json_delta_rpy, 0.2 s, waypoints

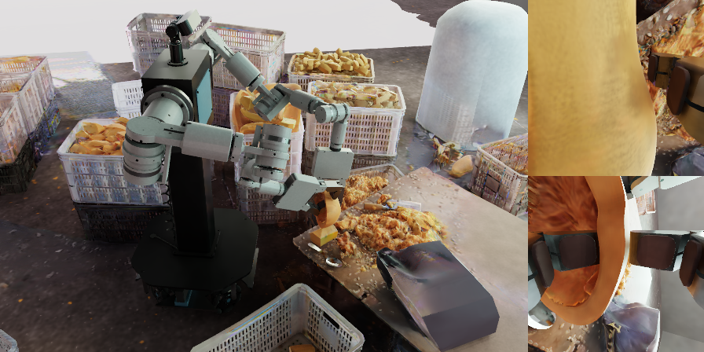R 592 35 522, 75 47 -46, 52 0 85, 4. L 546 106 424, -11 -12 -99, 98 17 -13, 102. Camera 456 -1499 1675, -9 82 -56, 99 10 0

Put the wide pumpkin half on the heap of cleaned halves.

{"right": {"position": {"x": 0.0, "y": -0.3, "z": -0.3}, "grip": 0.00}, "left": {"position": {"x": -0.6, "y": 0.5, "z": -3.7}, "rotation": {"roll": 0.4, "pitch": 0.1, "yaw": -0.4}, "grip": 0.99}}
